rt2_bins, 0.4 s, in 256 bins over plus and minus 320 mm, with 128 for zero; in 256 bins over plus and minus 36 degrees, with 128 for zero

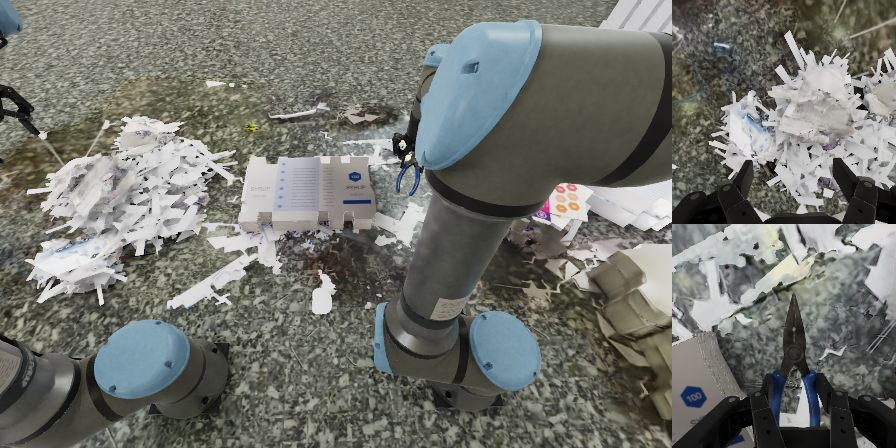R 524 -248 100, -1 0 -100, -36 -93 0, 53. L 419 660 280, 0 0 -100, 94 -34 0, 88. Camera -117 -14 744, 57 -1 -82, -2 -100 0

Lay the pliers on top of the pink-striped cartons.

0 128 128 135 128 128 128 219 128 128 128 128 128 128 0
